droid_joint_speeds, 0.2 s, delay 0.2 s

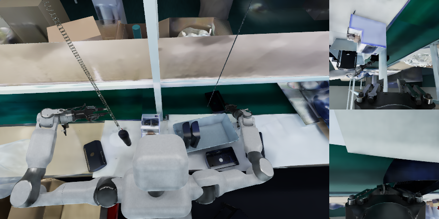R joints -33 23 -4 65 -119 15 23, 658 -542 23, 85 17 -50, -20 98 0, 2. L joints 118 -1 -96 -90 112 -16 -73, 452 308 305, 35 -85 -39, 92 38 1, 30. Camera -91 -48 1183, 52 0 -85, -4 -100 -2

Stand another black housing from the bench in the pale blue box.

[0.04, -0.18, 0.08, 0.24, 0.17, 0.29, -0.10, 1.00, 0.00, 0.00, 0.00, 0.00, 0.00, 0.00, 0.00, 0.66]
